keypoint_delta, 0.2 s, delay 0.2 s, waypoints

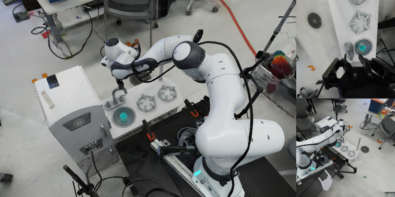R -175 1049 828, 1 100 0, 32 0 -95, 52. Camera 1240, 0 82 57, 100 0 0

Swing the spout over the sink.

R498532500498499504498500495
